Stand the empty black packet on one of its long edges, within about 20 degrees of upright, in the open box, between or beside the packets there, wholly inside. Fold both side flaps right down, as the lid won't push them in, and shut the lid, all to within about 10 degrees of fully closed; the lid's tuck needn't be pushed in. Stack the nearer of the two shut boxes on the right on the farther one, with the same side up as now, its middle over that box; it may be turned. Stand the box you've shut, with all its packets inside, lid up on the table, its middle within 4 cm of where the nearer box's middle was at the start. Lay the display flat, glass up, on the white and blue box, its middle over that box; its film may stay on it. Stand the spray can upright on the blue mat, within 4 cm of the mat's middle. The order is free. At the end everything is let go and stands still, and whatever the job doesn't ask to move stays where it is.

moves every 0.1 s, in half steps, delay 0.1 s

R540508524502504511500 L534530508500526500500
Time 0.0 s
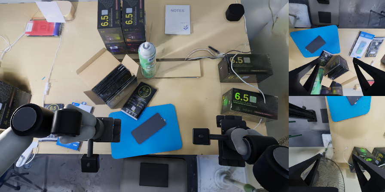C573 R558643250500600496507504600089e609554197 L463643257498600498400498500089e404585201

R579512551505506523500 L575558515501552497500
R618518563508512523500 L602568524503560493495e580578577
R614522552505512523500 L601556534506560494495e583546582
R601522551505510526500 L596552537504560495495
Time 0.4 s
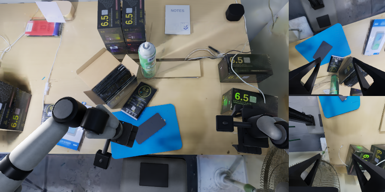C573 R572646260485599499511502599089e611551191 L476656258497600497406498534086e415597210

R599520555506508527500 L600556532503560493500
R601520555505508526500 L599560526504558495500
R597522553505508526500 L591562521502556496500
R587522555506506527500 L570552516499542496500
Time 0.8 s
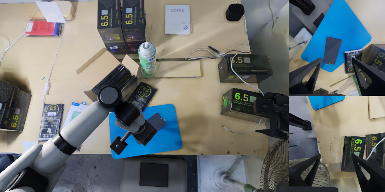C573 R596649272468595506518500598089e612555192 L493670263498600500427499568083e433604223

R577524555504504528500 L551552519501534497500e552498528
R565528548503506527500 L531560511500520500500e538498518
R548530543504504524500 L523560502501510497500
R515534531502500518500 L511530502
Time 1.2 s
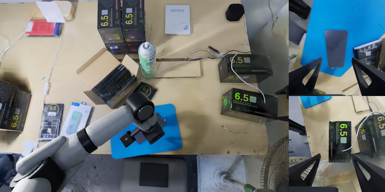C573 R614653282453587511523500597089e611569200 L500681265499600500441499581083e441602229

R494534521502498511500 L504504507
R478532514501498504500 L504496507e500468519
R476530511 L504500502e500460522
R484514508 L501496504
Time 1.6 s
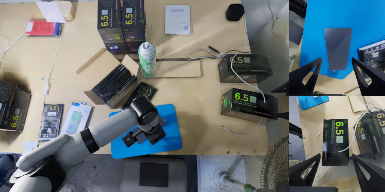C573 R614659285447584511523502597089e608579205 L502684265500600500442500581083e442600230

R494504506 L498496508
R502500506
R501498504 L499502496
R501498504
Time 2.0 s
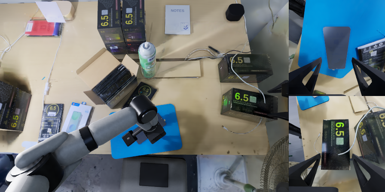C573 R613661286447584511523502597089e607580206 L501683266500600501441499581083e442598231

R499498506
R499498503
hold
hold
